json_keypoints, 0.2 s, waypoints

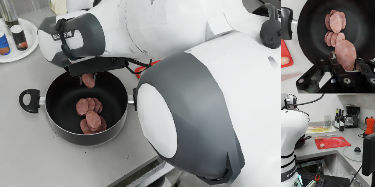R 553 247 151, -1 3 -100, -23 97 4, 33. Camera 9 199 857, 57 -12 -81, -6 -99 10
{"arm": {"points": [553.5, 242.8, 271.3, 558.6, 221.0, 150.4, 546.4, 273.0, 152.3]}}

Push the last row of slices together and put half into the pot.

{"arm": {"points": [562.6, 254.7, 224.8, 564.3, 244.6, 104.9, 560.2, 264.2, 104.8]}}
